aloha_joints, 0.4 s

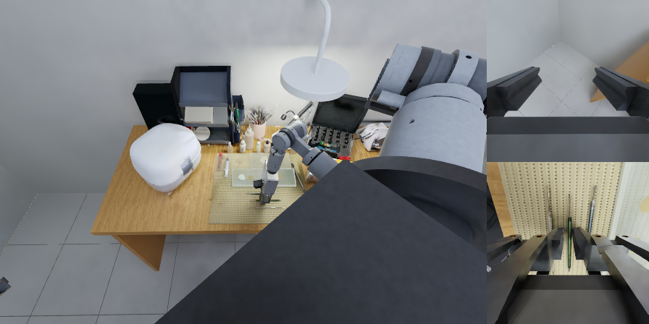R joints 92 -85 -72 -97 17 97 -47, 402 -406 23, 6 7 -100, 76 -64 0, 14. L joints 77 97 -98 -80 11 44 -17, 694 469 82, 73 -1 -68, 1 -100 2, 74. Torso joints 59. Base. Head -40 52. Camera 94 -39 873, 47 -40 -79, -65 -76 0
[1.351, 1.687, -1.713, -1.404, 0.192, 0.773, -0.300, 1.00, 1.605, -1.482, -1.258, -1.696, 0.298, 1.686, -0.820, 0.19, 0.059, 0.000, 0.000, 0.000, -0.706, 0.907]

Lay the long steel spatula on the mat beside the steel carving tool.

[1.351, 1.687, -1.713, -1.404, 0.192, 0.773, -0.300, 1.00, 1.560, -1.497, -1.155, -1.788, 0.292, 1.739, -0.689, 0.22, 0.059, 0.000, 0.000, 0.002, -0.704, 0.908]
